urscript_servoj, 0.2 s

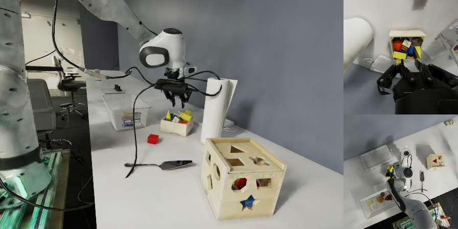R joints 15 4 -11 -127 33 147 -63, 611 81 133, 30 31 -90, -68 74 3, 44. Camera 210 -636 350, 43 85 -31, 90 -44 5
servoj([0.2565, 0.0753, -0.1877, -2.2130, 0.5738, 2.5682, -1.0965])
rq_move(126)

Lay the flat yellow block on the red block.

servoj([0.2355, 0.1387, -0.1682, -2.1791, 0.7277, 2.6440, -1.2444])
